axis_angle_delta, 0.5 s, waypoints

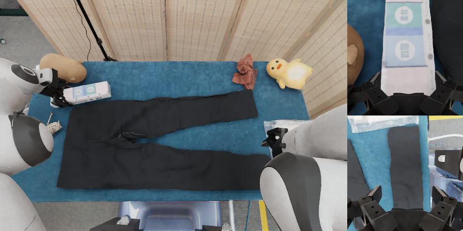R 337 -257 313, 0 1 -100, -100 3 0, 85. L 631 539 24, 13 -40 -91, -95 -32 0, 85. Camera 235 3 852, 38 3 -93, 8 -100 0

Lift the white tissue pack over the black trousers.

left position: 0.0 0.0 0.2; rotation: -0.39 -0.78 0.49 0.1; gripper: 2.2
